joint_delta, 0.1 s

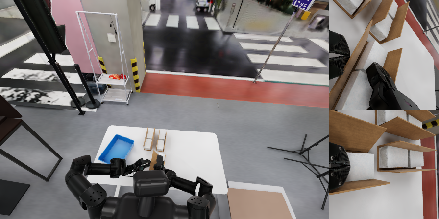R joints -39 -28 81 -105 -79 3 -76, 452 -18 47, 74 -2 -67, -3 -100 -1, 0. L joints -72 58 -117 -114 53 4 20, 424 71 60, 56 -59 -58, -80 -55 -22, 0. Camera -95 -68 1330, 68 5 -73, 10 -99 3

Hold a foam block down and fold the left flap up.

L492475510478523529527500
